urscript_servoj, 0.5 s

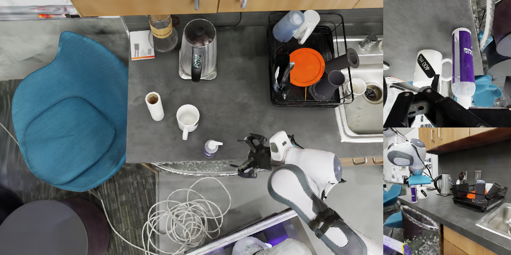R joints 19 -46 -57 -167 14 147 -92, 372 -71 148, 47 53 -70, -75 66 0, 88. Camera 298 128 1107, 22 -10 -97, -38 -92 0
servoj([0.3312, -0.8069, -0.9985, -2.9227, 0.2528, 2.5574, -1.6136])
rq_move(0)

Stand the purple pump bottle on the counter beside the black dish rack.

servoj([0.7190, -0.7107, -1.1589, -2.9121, 0.3995, 2.8319, -1.6557])
